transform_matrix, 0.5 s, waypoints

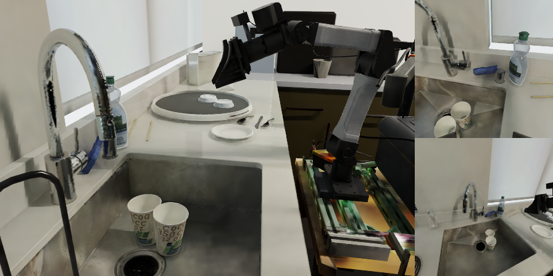R 388 123 232, 89 26 -36, 26 -96 -6, 74. Camera 280 972 403, 15 -92 -36, -99 -16 1
matrix: 0.367 0.256 0.894 0.388 0.041 -0.965 0.260 0.123 0.929 -0.059 -0.364 0.232; gripper: 0.074

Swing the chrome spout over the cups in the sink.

matrix: 0.137 0.369 0.919 0.428 0.003 -0.928 0.372 0.191 0.991 -0.049 -0.128 0.232
